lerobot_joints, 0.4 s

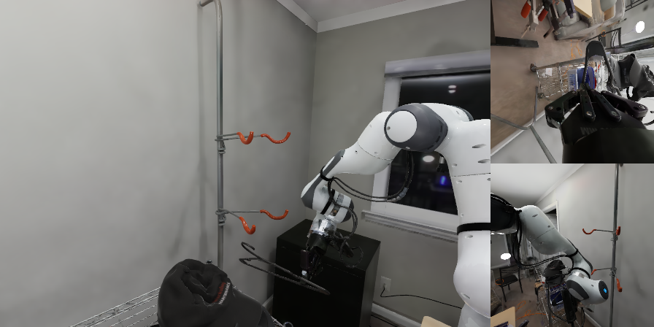R joints -17 19 -5 -131 45 112 -46, 437 -14 15, -10 74 -67, 16 68 72, 6. Camera 69 654 537, 70 -70 -16, -71 -71 2
{"j1.pos": -17.3, "j2.pos": 18.6, "j3.pos": -4.7, "j4.pos": -130.8, "j5.pos": 45.2, "j6.pos": 112.3, "j7.pos": -46.0, "grip.pos": 7}

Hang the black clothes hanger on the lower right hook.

{"j1.pos": -24.6, "j2.pos": 26.5, "j3.pos": -6.0, "j4.pos": -125.2, "j5.pos": 51.8, "j6.pos": 107.8, "j7.pos": -57.6, "grip.pos": 0}
